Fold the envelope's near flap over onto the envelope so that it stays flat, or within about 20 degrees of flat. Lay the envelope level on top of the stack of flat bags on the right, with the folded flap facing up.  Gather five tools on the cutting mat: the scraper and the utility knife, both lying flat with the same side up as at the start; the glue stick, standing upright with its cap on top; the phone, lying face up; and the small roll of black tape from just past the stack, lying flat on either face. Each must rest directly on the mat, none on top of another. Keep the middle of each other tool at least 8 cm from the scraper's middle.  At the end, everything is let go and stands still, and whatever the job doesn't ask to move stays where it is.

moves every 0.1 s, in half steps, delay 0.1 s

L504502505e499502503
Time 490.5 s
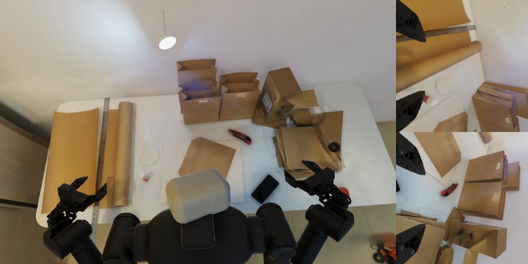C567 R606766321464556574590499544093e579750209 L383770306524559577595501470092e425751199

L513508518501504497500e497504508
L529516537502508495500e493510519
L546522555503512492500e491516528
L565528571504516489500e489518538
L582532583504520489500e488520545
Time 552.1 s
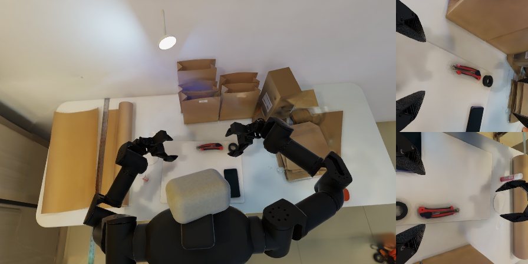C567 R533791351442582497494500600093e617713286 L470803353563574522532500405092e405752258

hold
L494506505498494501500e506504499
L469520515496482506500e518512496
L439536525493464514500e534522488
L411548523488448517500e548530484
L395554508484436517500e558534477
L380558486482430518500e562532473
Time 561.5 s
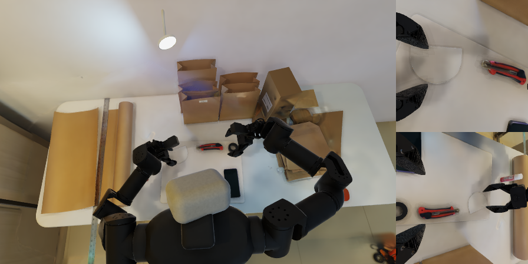C567 R533791351442582497494500600093e617713286 L463823347539591513534499406070e411754261

L457458456501484479500e474506417
L435450451502482481500e469500406
L421442447506484484500e468492400
L410436446509486491500e467482398
L412434445509490496500e468476405
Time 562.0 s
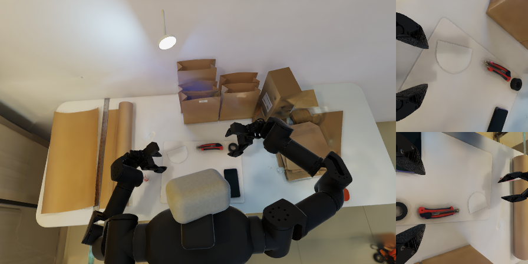C567 R533791351442582497494500600093e617713286 L449811335551583521545494411070e404754240

L420436448509494500500e471470416
L431444453507496505500e476470432
L451454462505498506500e482474449
L474472477e490484469
L489490490e496492487
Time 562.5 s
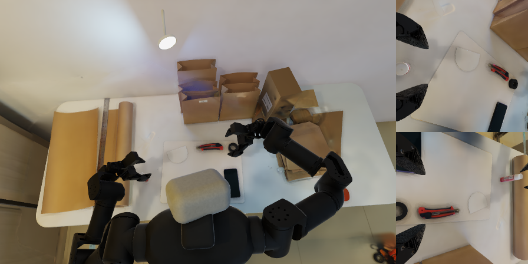C567 R533791351442582497494500600093e617713286 L433797323549582528549501413070e398747222

L498498496
hold
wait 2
L496506495501500497500e506500488
L478522482502496495500e515500466
L452540465502492490500e525496441
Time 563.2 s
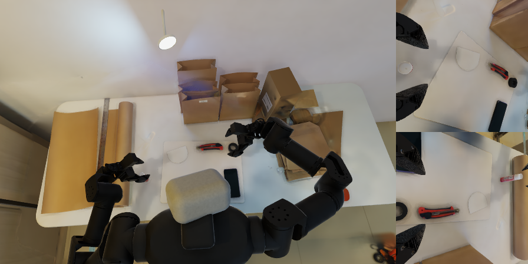C567 R533791351442582497494500600093e617713286 L431798322551581529549501413070e399746218

L436546449503488488500e531492430
L428542446503484492500e529488431
L446528457503488496500e521488452
L475512481e510494480
L493504495
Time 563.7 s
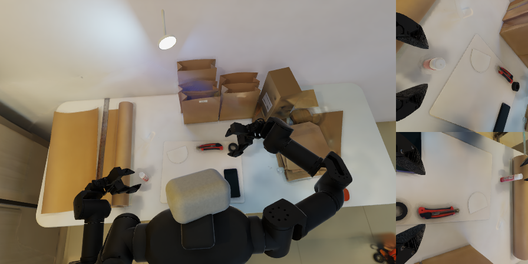C567 R533791351442582497494500600093e617713286 L419805312553577536555500417070e404745206

hold
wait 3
L503512505
L507522510
L510526513
L510522513
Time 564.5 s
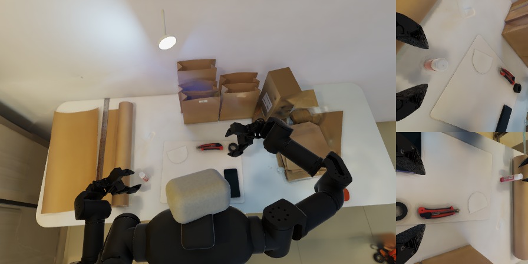C567 R533791351442582497494500600093e617713286 L420809313553577536556500417070e405745207

L512522512
L515522513
L514522511
L516520510
L516518510
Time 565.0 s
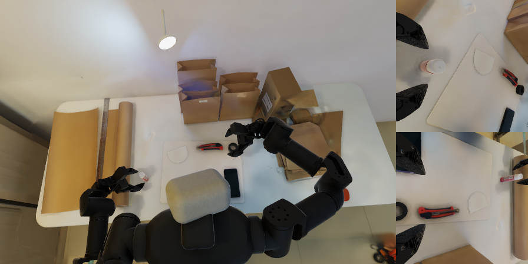C567 R533791351442582497494500600093e617713286 L422814315553577536556500417070e405747209

L512512507
L510512506
L510512506
L511512508
L507508505500500500460
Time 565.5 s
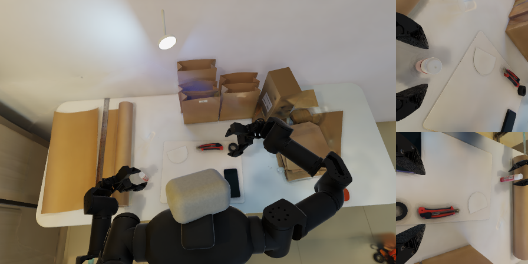C567 R533791351442582497494500600093e617713286 L425817317553577536556500417070e406749211

L504502503500500500460
L501500502500500500460
L501500502500500500460
L501500502500500500469
L501500502500500500472
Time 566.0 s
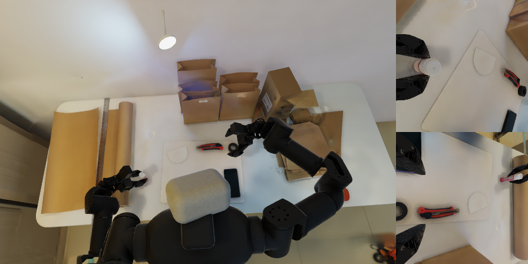C567 R533791351442582497494500600093e617713286 L425818317553577536556500417028e406749211

L500500500500500500472
L500500500500500500472
L500488500
L500476500
L500478500
L499478498
L499472498
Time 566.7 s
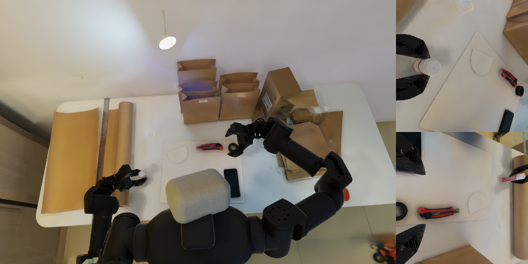C567 R533791351442582497494500600093e617713286 L426814318553577536556500417028e406749211

L500472500
L499484498
L499496498
hold
hold
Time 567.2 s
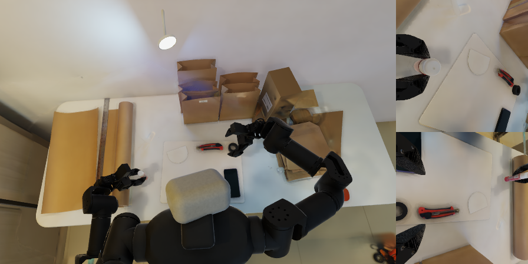C567 R533791351442582497494500600093e617713286 L426810318553577536556501417028e406748211

hold
L520500499499506498490e498502505
L567502501497516499490e502510519
L618502501498528501490e508518531
L650496499501536497490e511522537
L639492494501532497490e510520535
L592492494502522499490e507512523
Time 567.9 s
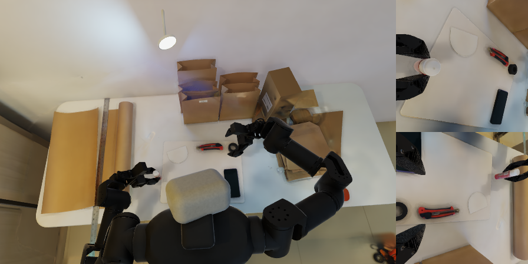C567 R533791351442582497494500600093e617713286 L448811317559577524539499408028e407751216

L542492495502510499490e503504510
L509498500
hold
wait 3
L500512500
L500524500
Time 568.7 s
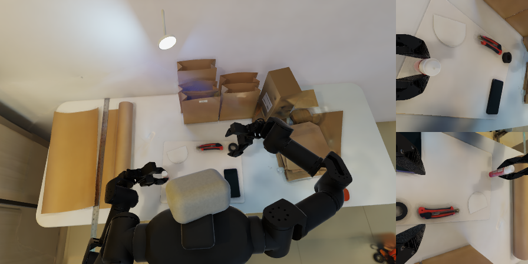C567 R533791351442582497494500600093e617713286 L457811317561577521533500405028e408753219

L500528500
L502526499
L502520499
L503514501
L503506501500500500532
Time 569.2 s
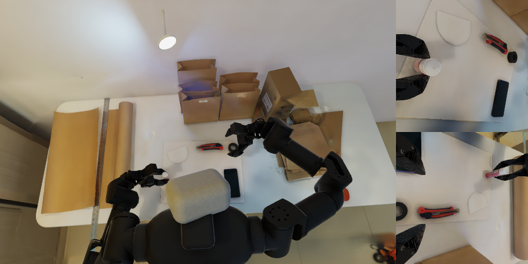C567 R533791351442582497494500600093e617713286 L456817316560577521533500405028e408753219

L503502501502500499532
L503500501502500499528
L502500499500500500512
hold
hold
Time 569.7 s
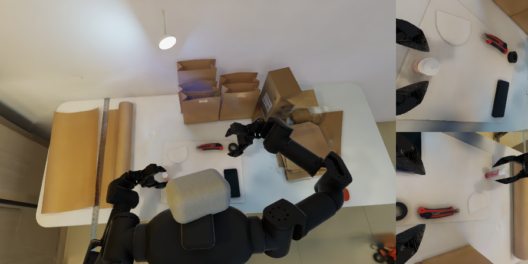C567 R533791351442582497494500600093e617713286 L457817317561577521532500405059e408753219

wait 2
L494490496
L487480495
L480476496
L483480497
L485480496
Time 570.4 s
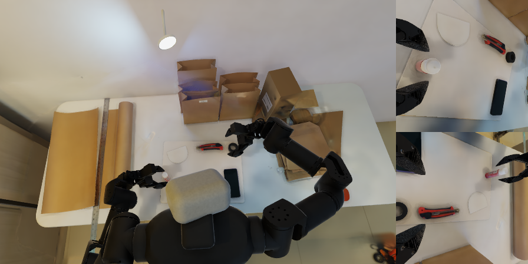C567 R533791351442582497494500600093e617713286 L455813316561577521532500405059e407752218

L484476494
L482474495
L482476495
L482476495
L481476493
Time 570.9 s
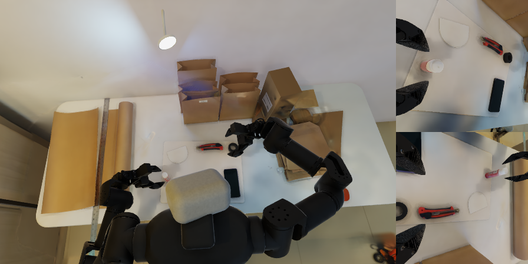C567 R533791351442582497494500600093e617713286 L451807315561577521532500405059e405750216

L488484497
L490484498500500500533
L492476497500500500533
L488472497500500500525
L490474498500500500510
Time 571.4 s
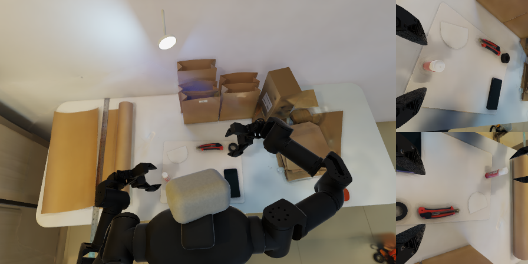C567 R533791351442582497494500600093e617713286 L449801314561576521532500405091e404749215

L491486500
L497494499
hold
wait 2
L489496492e493492495
L466486476497498499500e483476473
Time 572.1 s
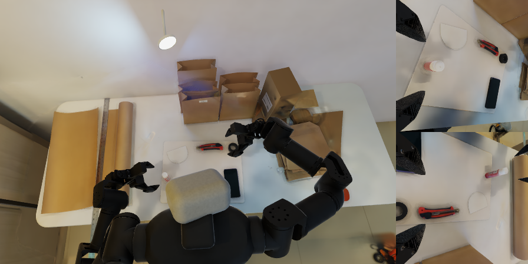C567 R533791351442582497494500600093e617713286 L447799313561576521532500405093e402746213

L443472459e471454454
L429458448e463436440
L433450448e462428443
L447454459503500505500e467432454
L466468476e478454473
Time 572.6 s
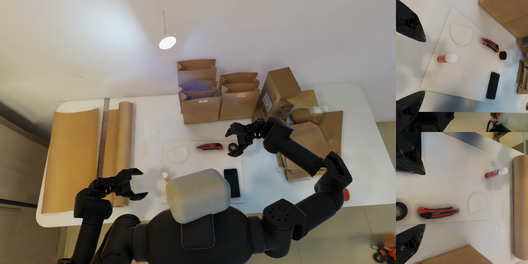C567 R533791351442582497494500600093e617713286 L435790302562576521533499406093e396736204

L484486490e490480489
L496496500
L501500502
hold
hold
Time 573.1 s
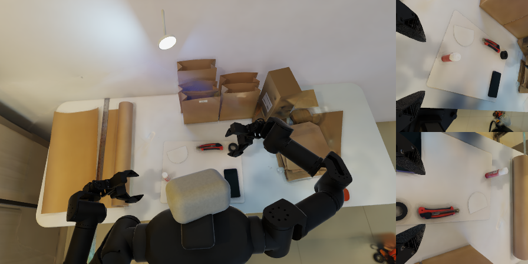C567 R533791351442582497494500600093e617713286 L432787300560577521533500406093e394731201

hold
hold
hold
hold
hold
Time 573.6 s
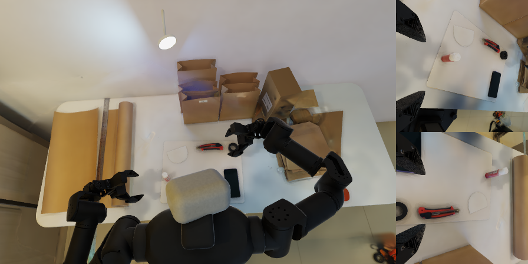C567 R533791351442582497494500600093e617713286 L432787300561577521533500406093e394731201

hold
hold
hold
hold
hold
